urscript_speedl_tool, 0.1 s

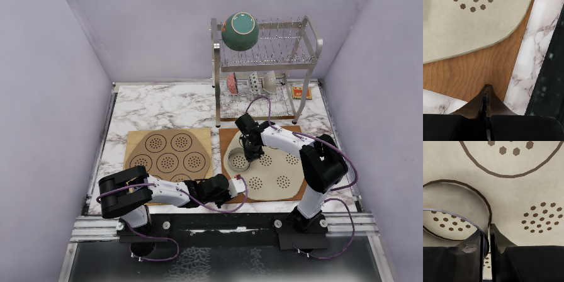R 164 927 444, 0 97 24, 99 -3 15, 5. L 74 942 279, 73 65 24, 31 0 -95, 0. Camera 972, 0 87 50, 100 0 0

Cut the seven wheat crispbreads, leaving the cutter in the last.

speedl(in_tool([0.019, 0.003, 0.016, 0.13, 0.03, -0.58]), a=5) # right
rq_move(255) # right
speedl(in_tool([0.000, 0.004, -0.001, 0.00, 0.00, 0.00]), a=5) # left
rq_move(255) # left
